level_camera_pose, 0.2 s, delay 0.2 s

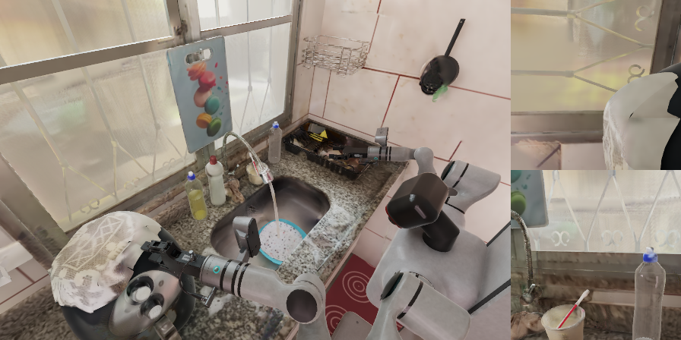R 344 624 883, -86 27 44, 46 1 89, 64. L -215 465 293, -92 15 35, 14 99 -4, 34. Camera 819, 0 63 77, 100 0 0
R586656471414527544546501589064 L446616323408515535514599496034

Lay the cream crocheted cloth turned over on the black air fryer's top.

L456617323413531538528595488034
